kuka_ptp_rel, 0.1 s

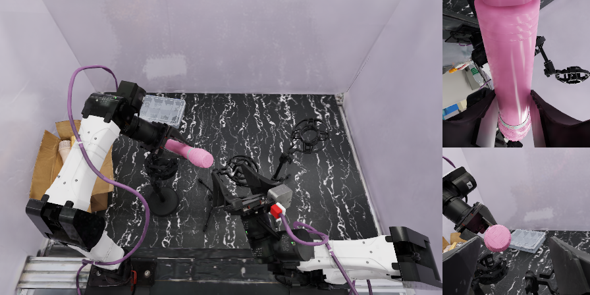R joints 84 67 37 76 56 -22, 177 -22 375, 86 32 39, 44 -86 -27, 77. L joints -12 96 105 -85 42 -72, 277 103 300, 3 -69 -72, 81 -41 43, 33. Camera -82 4 899, 53 0 -85, 1 -100 1

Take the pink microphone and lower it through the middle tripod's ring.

R: GRIP(77.9)
L: PTP_REL {A1 -1.13, A2 -0.49, A3 -1.12, A4 2.49, A5 1.37, A6 -3.83}
L: GRIP(0.0)
